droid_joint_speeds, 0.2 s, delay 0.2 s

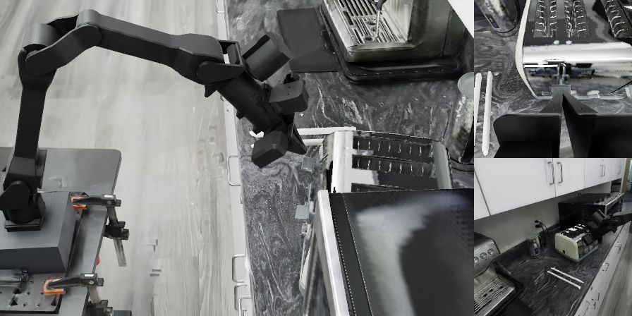R joints 4 109 86 -25 12 12, 515 5 168, 67 -16 -72, -22 -98 1, 0. Camera 355 -771 864, 4 74 -68, 100 -6 0

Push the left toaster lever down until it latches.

[0.00, 0.06, -0.15, 0.20, 0.01, 0.01, 0.99]
